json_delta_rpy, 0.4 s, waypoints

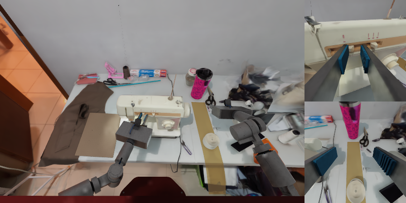R 507 -363 230, 72 1 -69, -2 -100 -3, 74. L 439 47 242, 92 -29 -27, -30 -95 0, 23. Base. Camera 59 1 889, 59 0 -81, 0 -100 0

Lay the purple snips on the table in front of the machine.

{"right": {"position": {"x": -45.8, "y": 39.2, "z": -3.7}, "rotation": {"roll": -2.5, "pitch": 10.2, "yaw": 8.8}, "grip": 0.83}, "left": {"position": {"x": -22.2, "y": 27.6, "z": 8.1}, "rotation": {"roll": 0.7, "pitch": 2.2, "yaw": 0.1}, "grip": 0.45}, "base": {"forward": 0.0, "left": 0.0, "turn_left": -0.1}}
